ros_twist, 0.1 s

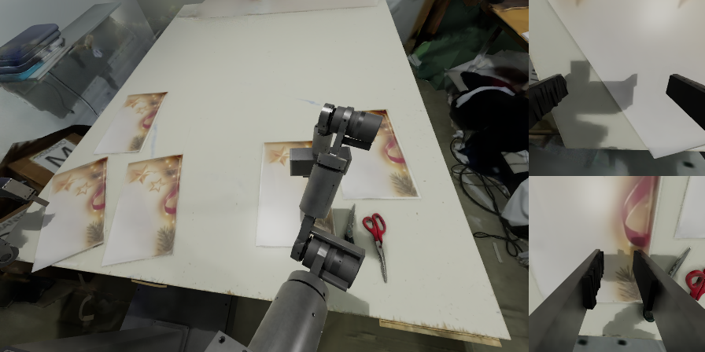R 549 -610 137, 0 0 -100, 9 -100 0, 27. L 403 543 82, -3 2 -100, 0 -100 -2, 96. Camera 179 -565 776, 51 17 -84, 14 -98 -12

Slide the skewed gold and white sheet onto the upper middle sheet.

right_twist: {linear: {x: 0.000, y: 0.000, z: 0.000}, angular: {x: 0.00, y: 0.00, z: 0.00}}
right_gripper: {position: 0.027}
left_twist: {linear: {x: 0.020, y: -0.072, z: -0.022}, angular: {x: -0.01, y: 0.00, z: 0.18}}
left_gripper: {position: 0.096}
